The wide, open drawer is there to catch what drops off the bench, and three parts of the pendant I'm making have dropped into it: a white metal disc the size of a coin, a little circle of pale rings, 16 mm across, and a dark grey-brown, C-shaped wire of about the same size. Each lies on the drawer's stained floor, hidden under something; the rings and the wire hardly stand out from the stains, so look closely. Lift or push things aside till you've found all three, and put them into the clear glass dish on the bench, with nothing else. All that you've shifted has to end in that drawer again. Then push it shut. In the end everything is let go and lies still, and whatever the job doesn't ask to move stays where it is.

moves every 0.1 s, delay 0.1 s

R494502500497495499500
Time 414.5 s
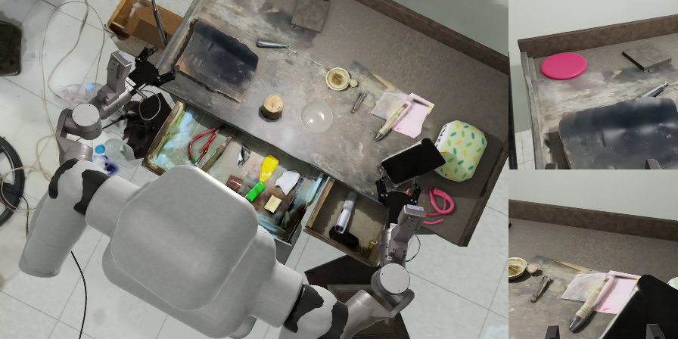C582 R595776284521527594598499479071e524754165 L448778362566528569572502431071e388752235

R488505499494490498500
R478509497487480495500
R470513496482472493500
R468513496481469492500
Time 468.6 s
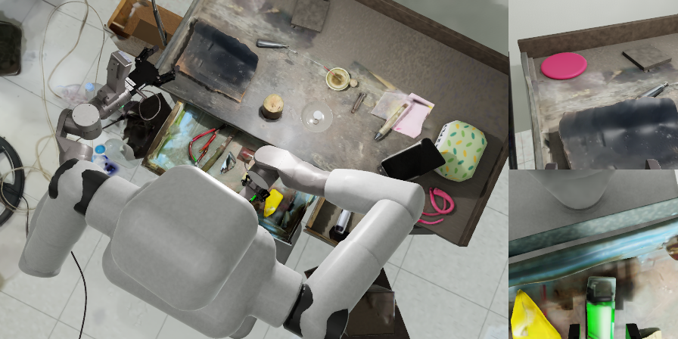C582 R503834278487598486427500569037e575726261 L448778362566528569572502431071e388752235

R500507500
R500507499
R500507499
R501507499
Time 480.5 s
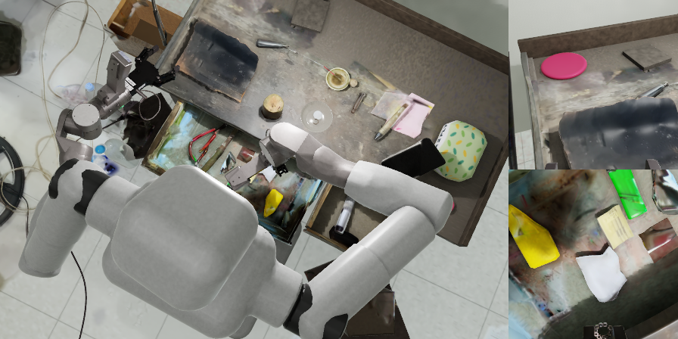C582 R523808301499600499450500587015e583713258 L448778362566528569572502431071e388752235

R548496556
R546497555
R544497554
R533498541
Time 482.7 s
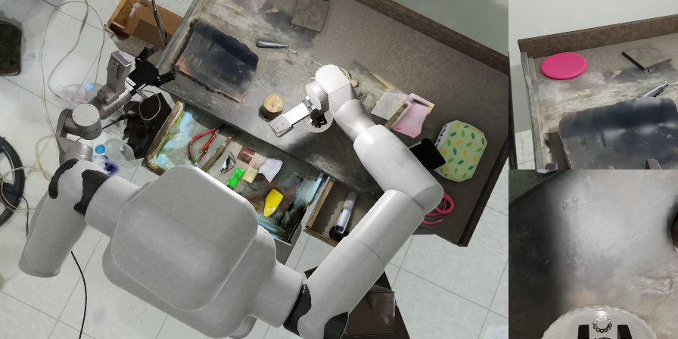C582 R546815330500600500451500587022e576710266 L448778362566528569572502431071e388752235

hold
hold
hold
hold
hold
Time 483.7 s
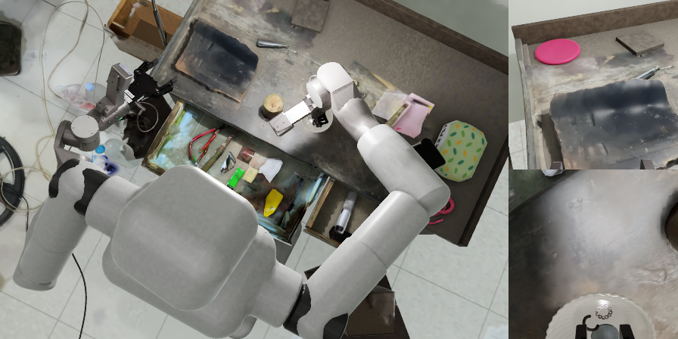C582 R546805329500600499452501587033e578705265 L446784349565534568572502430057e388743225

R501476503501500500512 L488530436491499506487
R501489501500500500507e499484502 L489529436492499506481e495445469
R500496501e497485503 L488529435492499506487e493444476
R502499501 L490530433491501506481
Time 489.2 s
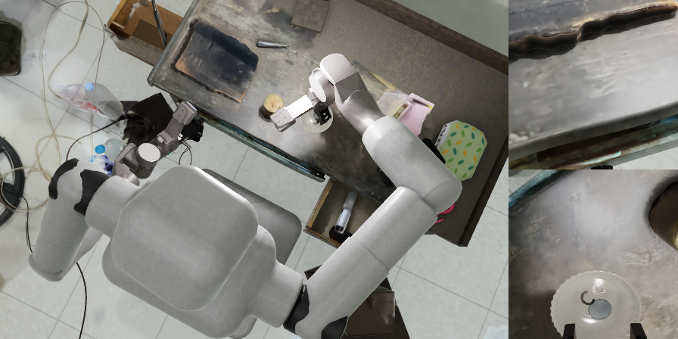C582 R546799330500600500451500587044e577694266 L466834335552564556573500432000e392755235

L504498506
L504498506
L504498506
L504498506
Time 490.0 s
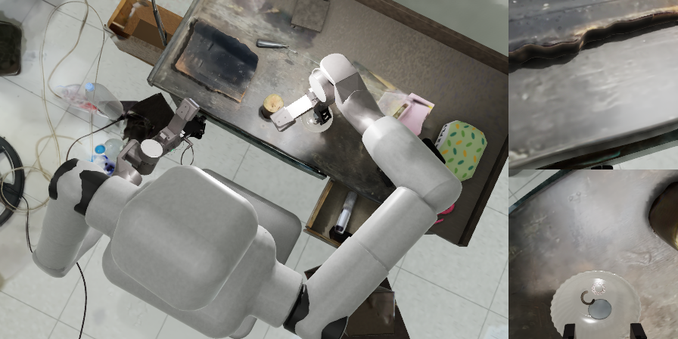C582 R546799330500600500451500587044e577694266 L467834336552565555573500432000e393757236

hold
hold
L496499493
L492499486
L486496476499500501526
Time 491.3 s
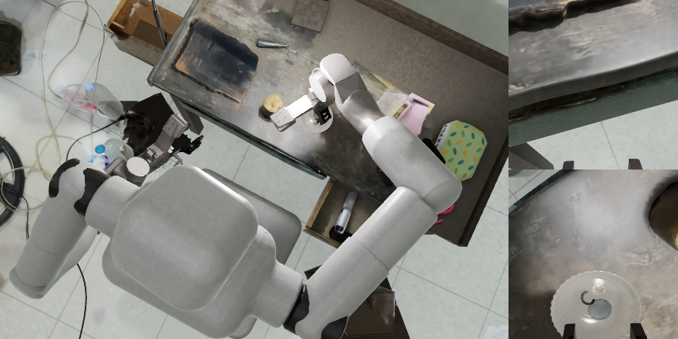C582 R546799330500600500451500587044e577694266 L460829324553564555573500431044e387746227

L498502499
L498501499
hold
hold
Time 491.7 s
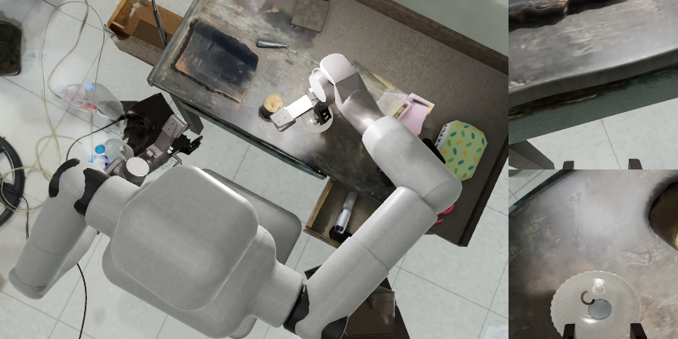C582 R546799330500600500451500587044e577694266 L460829323552565555573500431044e387745227

hold
hold
hold
hold
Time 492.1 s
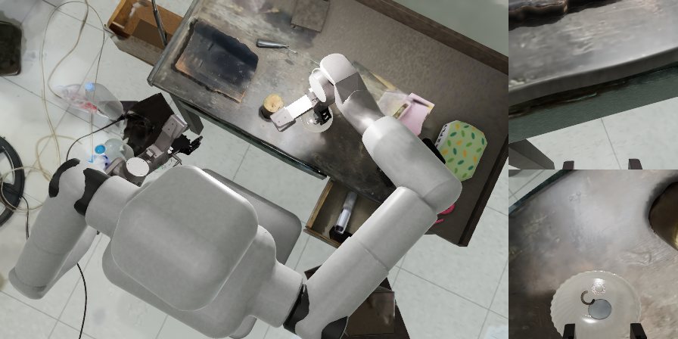C582 R546799330500600500451500587044e577694266 L460829323552565555573500431044e387745227

hold
hold
hold
hold
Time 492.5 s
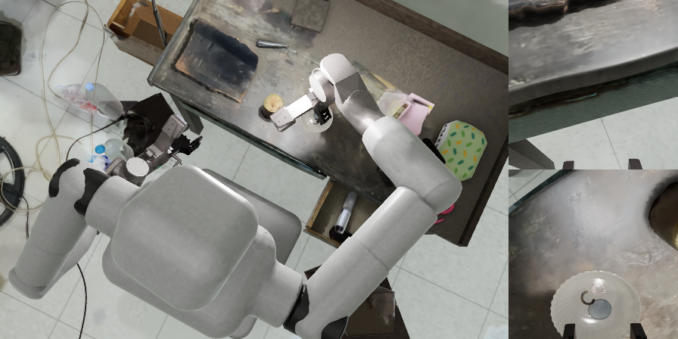C582 R546799330500600500451500587044e577694266 L460829323552565555573500431044e387745227

hold
hold
hold
hold
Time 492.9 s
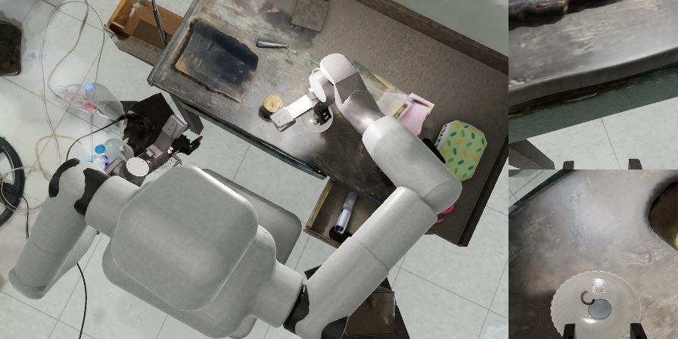C582 R546799330500600500451500587044e577694266 L460829323552565555573500431044e387745227

done
